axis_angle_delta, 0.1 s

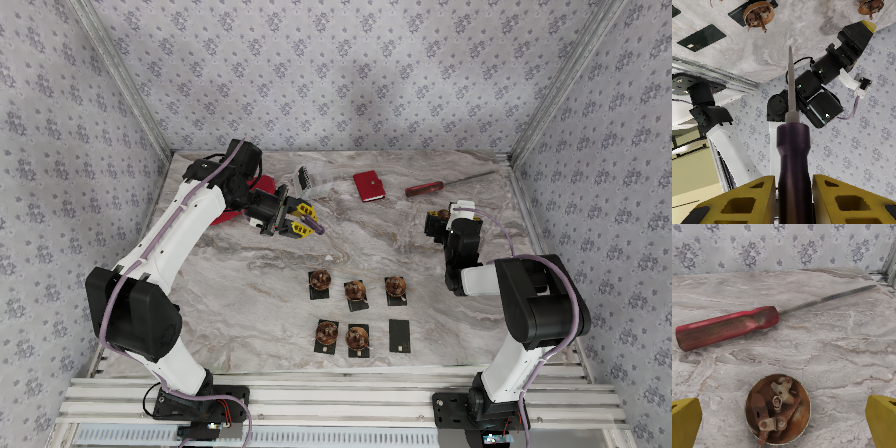R 460 -291 82, 93 -15 -33, -14 -99 4, 82. L 312 71 256, -6 -86 -51, 92 -25 31, 17. Camera -82 12 868, 54 1 -84, 3 -100 1

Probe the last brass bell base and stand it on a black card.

right position: 1.2 0.0 -1.4; rotation: 0.00 -0.28 0.96 2.9; gripper: 7.8
left rotation: -0.90 -0.31 -0.30 0.1; gripper: 0.0
